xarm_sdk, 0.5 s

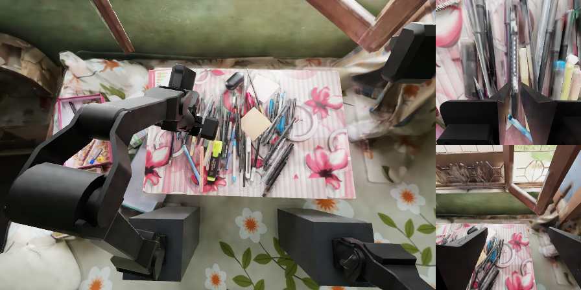R 353 -229 372, 76 1 -65, -1 -100 -2, 86. L 333 169 21, 10 -3 -99, -25 -97 0, 13. Camera 147 60 634, 21 3 -98, 1 -100 -3
right.set_servo_cartesian([352.7, -228.8, 372.2, -178.3, -49.5, -1.6])
right.set_gripper_position(850)
left.set_servo_cartesian([332.5, 168.6, 20.7, 180.0, -6.2, -14.5])
left.set_gripper_position(129)

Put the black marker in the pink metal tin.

right.set_servo_cartesian([352.7, -228.9, 372.3, -178.3, -49.5, -1.6])
left.set_servo_cartesian([333.8, 169.4, 17.3, 180.2, -5.9, -14.4])
left.set_gripper_position(0)
